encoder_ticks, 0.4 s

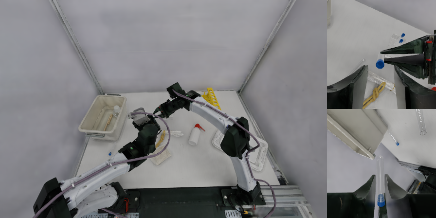R joints 38 127 122 -47 -27 94, 370 128 200, 14 70 -70, -67 -46 -59, 10. L joints -48 64 42 8 -55 -33, 316 149 241, 98 14 -14, 18 -92 35, 37. Camera -76 73 802, 63 0 -77, -2 -100 -2
2485,3498,3436,1516,1740,3113,10,1506,2776,2523,2142,1425,1678,37

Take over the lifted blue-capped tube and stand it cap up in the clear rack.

2485,3498,3436,1516,1741,3113,0,1542,2841,2500,2243,1458,1697,38
